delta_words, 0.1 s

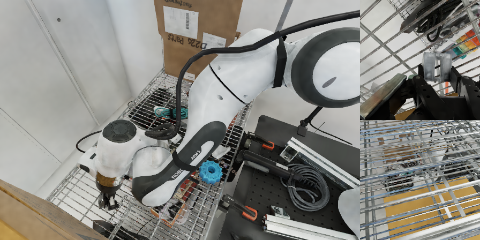R -245 660 186, -32 94 -15, 43 0 -90, 42. Camera 679, 0 78 62, 100 0 0

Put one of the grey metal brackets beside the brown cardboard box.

R right 2 near 1 tipaway 0 close 39
